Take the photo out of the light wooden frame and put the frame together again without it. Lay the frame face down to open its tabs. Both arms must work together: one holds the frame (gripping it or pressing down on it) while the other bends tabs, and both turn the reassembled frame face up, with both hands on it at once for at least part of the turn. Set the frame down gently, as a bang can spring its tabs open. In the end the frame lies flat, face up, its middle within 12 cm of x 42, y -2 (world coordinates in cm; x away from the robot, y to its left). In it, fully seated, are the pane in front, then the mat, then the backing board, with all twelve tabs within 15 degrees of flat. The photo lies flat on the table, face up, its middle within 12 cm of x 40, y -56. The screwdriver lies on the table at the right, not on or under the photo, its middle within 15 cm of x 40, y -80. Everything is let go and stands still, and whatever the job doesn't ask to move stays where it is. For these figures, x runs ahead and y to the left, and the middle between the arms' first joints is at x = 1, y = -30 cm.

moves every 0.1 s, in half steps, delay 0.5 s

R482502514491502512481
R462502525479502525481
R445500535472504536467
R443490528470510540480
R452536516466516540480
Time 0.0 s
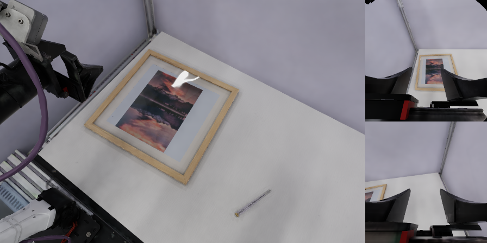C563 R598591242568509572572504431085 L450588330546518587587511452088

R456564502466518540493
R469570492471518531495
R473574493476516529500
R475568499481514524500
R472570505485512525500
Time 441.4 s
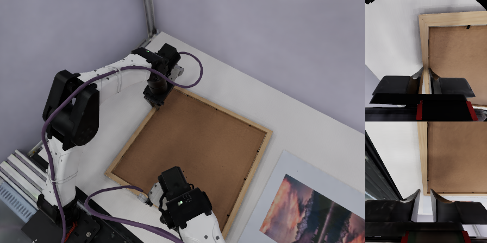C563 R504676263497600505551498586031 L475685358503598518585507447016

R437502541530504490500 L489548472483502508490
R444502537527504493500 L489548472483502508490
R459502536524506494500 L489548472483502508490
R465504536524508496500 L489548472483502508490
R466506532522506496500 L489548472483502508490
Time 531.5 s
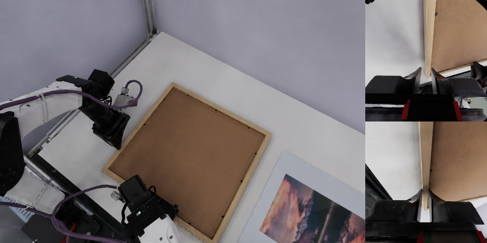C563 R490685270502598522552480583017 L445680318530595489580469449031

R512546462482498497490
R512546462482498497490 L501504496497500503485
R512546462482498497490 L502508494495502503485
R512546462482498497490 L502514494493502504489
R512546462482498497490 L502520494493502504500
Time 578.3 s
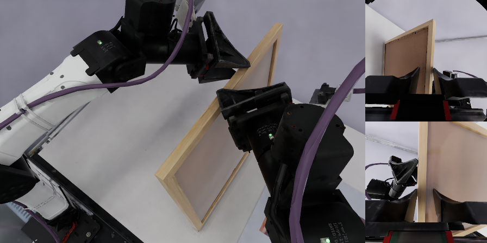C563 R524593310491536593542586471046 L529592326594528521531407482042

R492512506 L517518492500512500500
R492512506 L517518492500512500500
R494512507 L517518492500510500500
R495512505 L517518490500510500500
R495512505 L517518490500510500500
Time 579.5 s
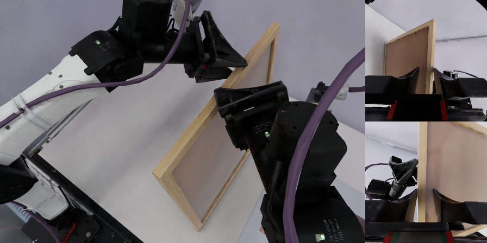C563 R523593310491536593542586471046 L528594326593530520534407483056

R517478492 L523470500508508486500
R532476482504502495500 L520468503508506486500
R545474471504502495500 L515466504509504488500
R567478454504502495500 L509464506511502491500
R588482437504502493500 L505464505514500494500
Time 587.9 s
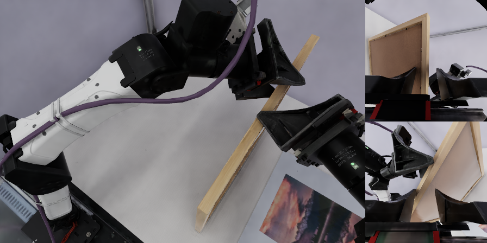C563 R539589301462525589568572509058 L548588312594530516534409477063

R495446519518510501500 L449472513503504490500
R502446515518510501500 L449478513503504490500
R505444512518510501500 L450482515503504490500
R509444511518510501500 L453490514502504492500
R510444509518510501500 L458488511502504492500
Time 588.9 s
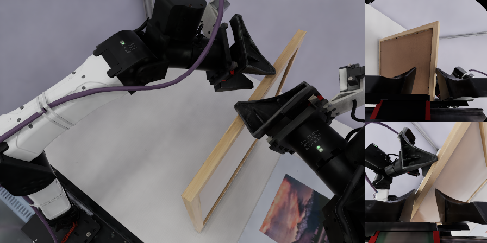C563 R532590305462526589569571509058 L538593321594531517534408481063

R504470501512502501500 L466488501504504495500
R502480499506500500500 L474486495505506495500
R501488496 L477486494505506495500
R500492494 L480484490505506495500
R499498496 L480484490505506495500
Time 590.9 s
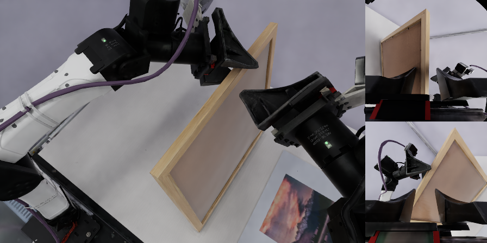C563 R534583307465519592569571511058 L531591323595527514529407479063

L501504504
L501504504
L501504502
L501504502
L501504502
L501504502
L501504502
L501504502
R524498482 L501504502
R547496463
R555498457
R565510451 L502504501499498502500
R561528452 L504504501
R541540470491496504500 L504504499
R537558477489488493500 L504504499499498502500
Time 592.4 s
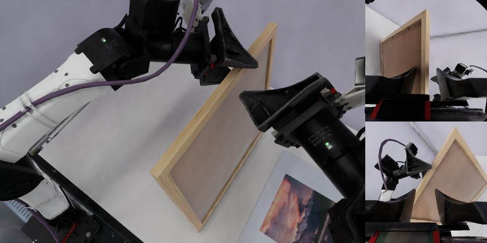C563 R535581305465519592569571513058 L531591323595527515529407479063

R528566483490478485500 L503504497
R525584484488470474500 L502504499503500505494
R528600487487468472500 L501506498504500507494
R522612494486466469500 L501506498508500510494
R521622499486464469500 L501502498511500511500
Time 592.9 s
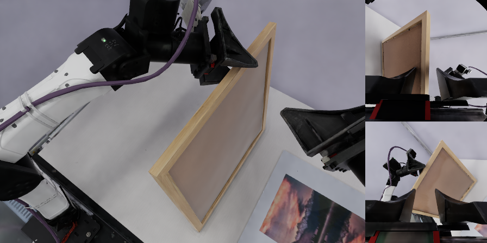C563 R548579295467516593571570513058 L531591324595527516530407479063

R523626500484464469500 L501504496515502514500
R526622497486464469500 L501504496518502517500
R524618494486462467500 L504504493522502518500
R521614493488462468500 L505506491523500521500
R514618495490462468500 L505506489523500521500
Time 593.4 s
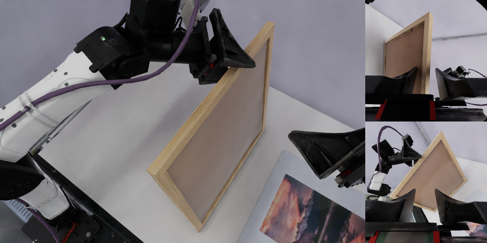C563 R552588291456524586579555525058 L530592325593531519535408480057

R507626496490464470500 L503508490523500521500
R505606497489472480500 L502508492518502517500
R502608501488474482500 L500510494518502517500
R499620502486474482500 L500510494518502517500
R497618503485476486500 L502510492517502515500
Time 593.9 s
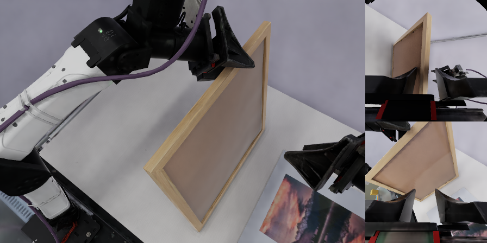C563 R556606291446540574584536541058 L530593326588540525546416472057

R498632501481476485500 L502510492517502515500
R495640503481476480500 L500510494517502515500
R494628500480478482500 L500510492515504514500
R496634499479478480500 L498512493516504517493
R499638498479476478500 L495514495518504517493
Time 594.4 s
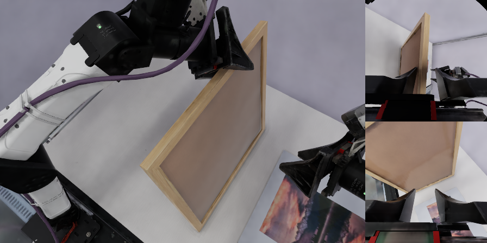C563 R557618291443547567581522554058 L529594326584545531554423466057

R500630494481480480500 L497512495516506517495
R496638493479478480500 L495512496516506517495
R496640491479478478500 L492512498518506517495
R498626493481480480500 L495512496517506515500
R498634493481478478500 L493512496517506515495
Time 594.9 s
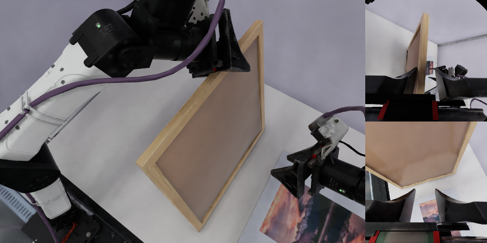C563 R557631293442556560577512563058 L527595328580549536560430462051

R501636496484476475500 L490512497516506517500
R500622494485480479500 L493510494515506514500
R498626493484482481500 L490510497516508517493
R500624494484484481500 L488512499516508517493
R500606494485488486500 L493508496513508514495
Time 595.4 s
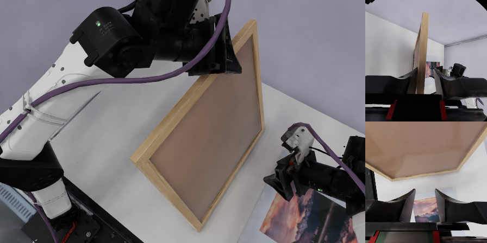C563 R556647293444566550569504572058 L524598330574553540567439458045

R496606491486492492500 L490510499513508514491
R495600488486496496500 L487510501513508514492
R494590486485498500500 L490508499511508511494
R493588488485498500500 L487510501509506511487
R493582488485500502500 L487510503508506508487
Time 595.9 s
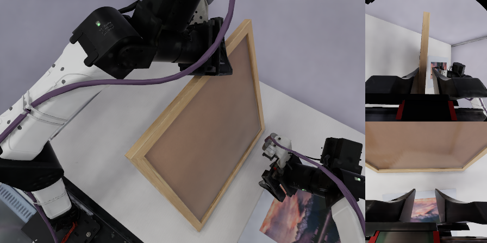C563 R556662294448574543560496580058 L521601332569557544572449453035

R490580485485500502500 L487510503506504508491
R488580482482500503500 L487508501505504505483
R488576482482500503500 L487506501503504503483
R489576480482500503500 L485506500503504503484
R487570478482500503500 L485506500503504503484
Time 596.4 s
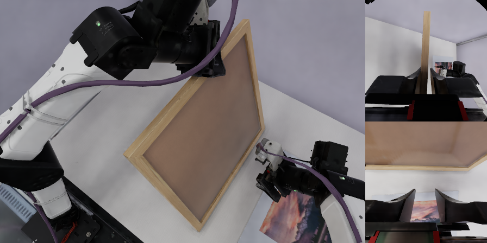C563 R557668295449574543559494581058 L519602333567559546574455450017

R487568478482500503500 L488504499503504505484
R487568478482500503500 L490504497503504505490
R487570478482500503500 L491504495503504505490
R487568474481500503500 L491504495503504505490
R487562474481500503500 L491504495503504505490
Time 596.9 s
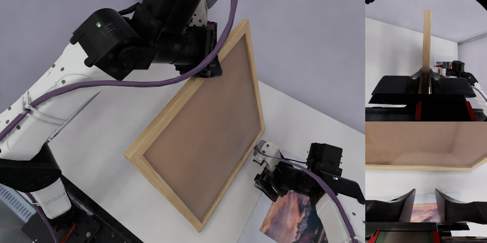C563 R557673296449574543559494581058 L519603333567559545574456449017

R486558475482500503500 L491504495503504505490
R486556475482500503500 L491504495503504505490
R487556474482500503500 L491504495503504505490
R488550476482500503500 L493502496
R492532483487500503500 L493502496
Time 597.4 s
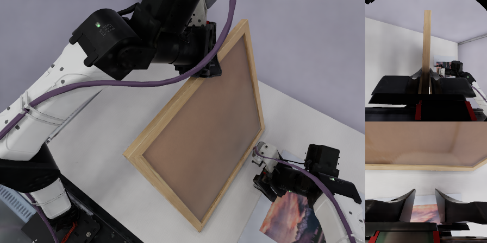C563 R557674296449574543559494581058 L518603333567559545574456449017

R498510491494502500500 L495502496
R499496496 L495502496
R499494496 L495500496
R499494496 L495500496
R499492498 L497500497
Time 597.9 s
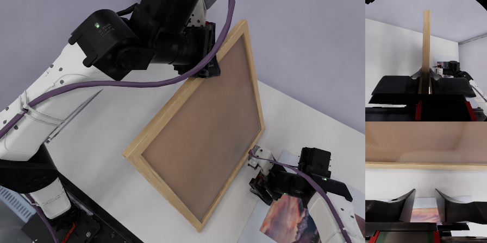C563 R555682293448577538558500581058 L518603334567559546574457448017

R499494498 L497500497
R499494498
R498494499
R500494500
R500492500
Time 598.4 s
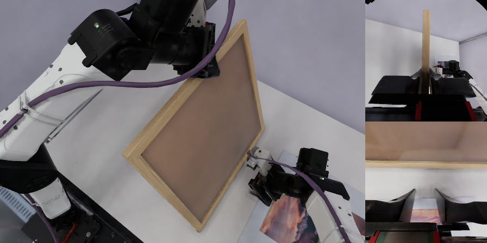C563 R555683293448577537558500581058 L517603333567559546574458447017

R500494500
R500494500
R501492502
R501492502
R501492502
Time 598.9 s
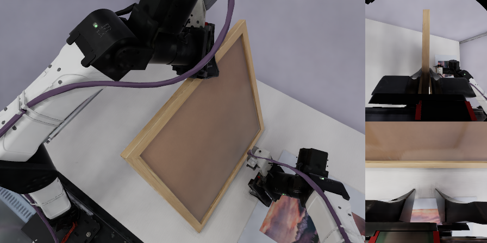C563 R555683292448577536559502581058 L517603333566559545574458447017

R501492502
R501494502
R501496502
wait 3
R493504504501498502500 L489506509497500495490
R485508508 L479514517494500492490
R472512517 L461526529492500485490
R460516526 L453532535488500482490
R449520536 L454536539487500478490
R447524543 L457538542488502476490
R455528544 L461542545488502474490
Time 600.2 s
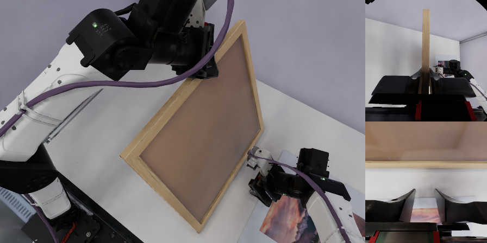C563 R555682293448577537559501581058 L516604334567560545573457447017

R463530546 L461544545487502474490
R479528540 L466546542487500474490
R492524537502506501500 L466548540487500474490
R503520528 L469550539487500472490
R510520524 L473554538487500472490
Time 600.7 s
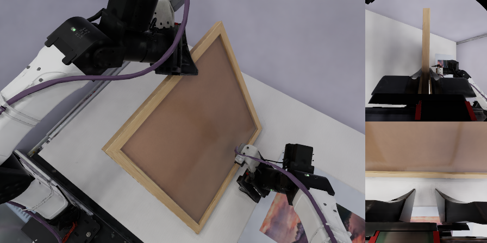C563 R545681296446576536556501583058 L504611340573556540569445453017

R514520518 L477556537487500472490
R519520514 L480556534485500471490
R522520512 L483560531485500471490
R522520510 L485562531485500471490
R525520507 L488566530485500471490
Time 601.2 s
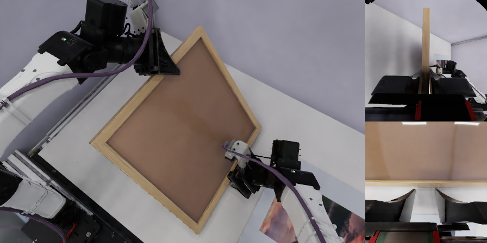C563 R541682298446576536558502582058 L493621347580549535560431460017

R526520505 L490568528485500471490
R524520502 L492572529484500469490
R523520500 L493574527484500469490
R521520498 L491576525484500469490
R520520495 L492576523483500471490
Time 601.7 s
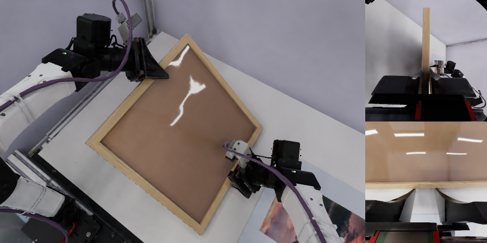C563 R542682298447576537558502581058 L487633351585541532551420467017

R516520494 L492576521483500471490
R512520493 L493576519483500471490
R510520492 L492578514483498471490
R508520492 L492572512485498473490
R506520491 L495552509487498478490
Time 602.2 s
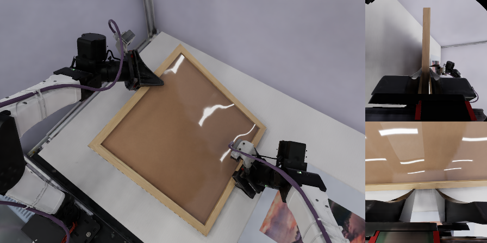C563 R545682298448576538559501580058 L484645354590532529539412475017

R504520493 L500542506489498480490
R504520493 L499536504490498483490
R502520492 L497536503490496483490
R502520494 L497532503492498485490
R500518494 L498522501493498488490
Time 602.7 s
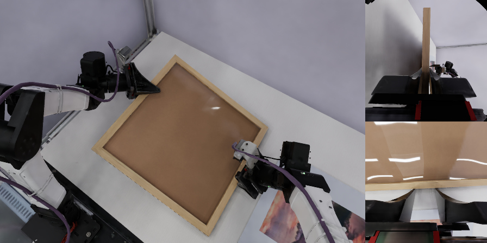C563 R547682298448576539560500580058 L480660357594521526526405483017

R498514499 L498518499493498488490
R498512499 L499516498492498490490
R498510501 L497518497493498488490
R496510501 L496518499493498488490
R495506503 L494518498492498490490
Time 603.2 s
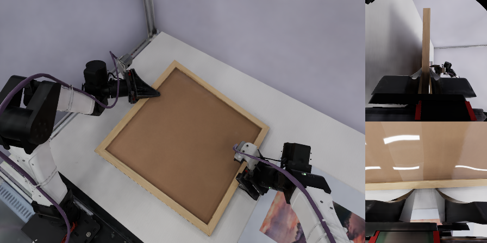C563 R548683297448577538559500581058 L480665358595517526521403486017

R497500503 L497512497494498490490
R497498503 L497506495494498492490
R497498503 L497502495496498493490
R497498503 L497502495496498493490
R499498504 L497502495496498493490
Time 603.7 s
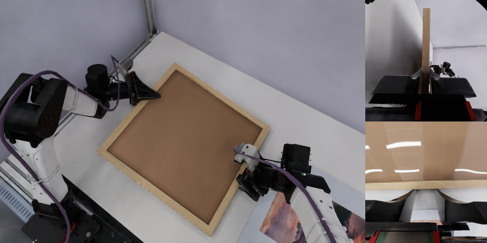C563 R548685297447577537558501581058 L480669359595515526518402488017

R499498504 L497502495496498493490
R499498504 L499500498495500495490
R499498504 L501496498
R499498504 L501492498
R499498504 L501492498
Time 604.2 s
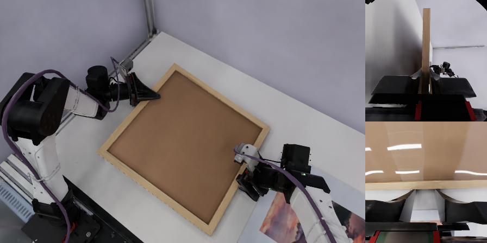C563 R548685297447576537558501581058 L480670359595514526517402489017

L501494498
L501496498
hold
hold
hold
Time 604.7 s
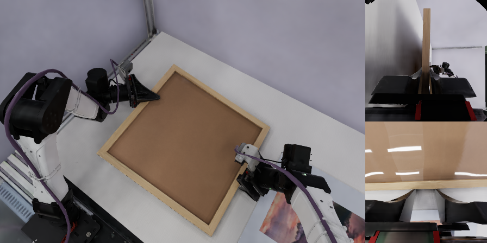C563 R548685297447576537558501581058 L480670358596513527516402490017

L499496498502500501520
L499492498503500503520
L501490498507502506538
L501486496511506511521
L505484497518508517528
L506478500526510519515
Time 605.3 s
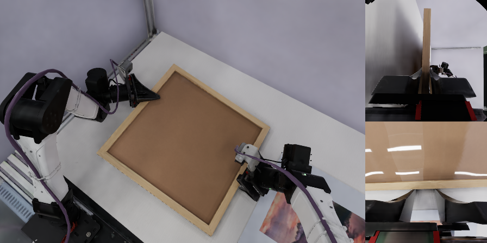C563 R548685297447576537558501581058 L480670358596513527515402492026

L509478505531512523510
L508484510535512524500
R501502496 L507494512536512527500
R501502496 L504502516536514527500
R501502496 L503506518536512527500
